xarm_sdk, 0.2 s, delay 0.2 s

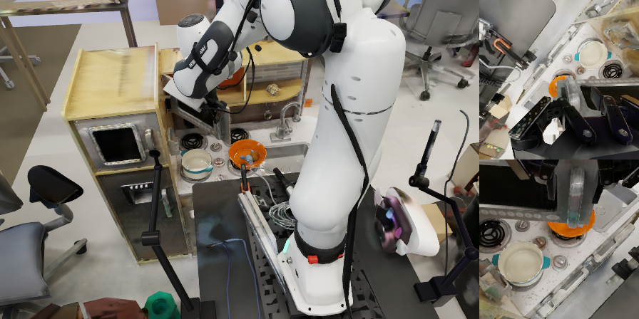R 442 240 450, 10 -9 -99, 71 70 1, 45. Camera -404 236 1169, 67 -7 -74, -10 -99 0
arm.set_servo_cartesian([442.5, 240.4, 449.6, 179.3, 7.8, 134.5])
arm.set_gripper_position(437)

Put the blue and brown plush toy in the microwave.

arm.set_servo_cartesian([450.6, 211.4, 515.1, 178.2, 9.1, 146.0])
arm.set_gripper_position(440)
